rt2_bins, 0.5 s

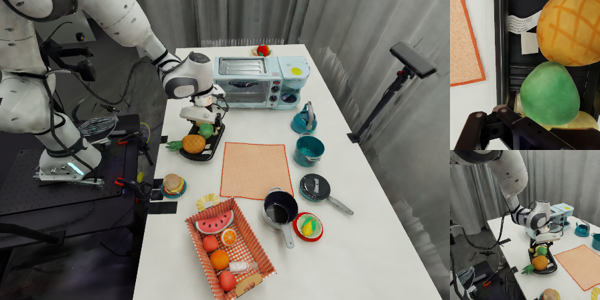R 506 63 66, -3 1 -100, -90 44 3, 89. Camera 463 -626 793, 12 60 -79, 98 -20 -1

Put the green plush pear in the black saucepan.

0 127 128 124 128 128 128 0
